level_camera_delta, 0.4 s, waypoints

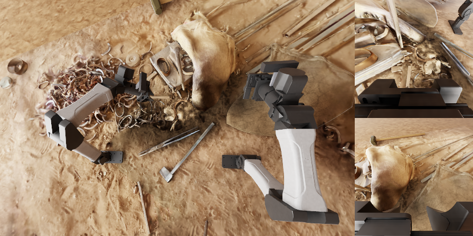R 261 584 205, 0 69 73, 100 -1 0, 74. L -229 741 233, 73 68 -5, 3 -11 -99, 32. Camera 794, -11 98 15, 99 11 0

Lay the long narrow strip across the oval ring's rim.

R500500500500500500500 L507500520511506497501
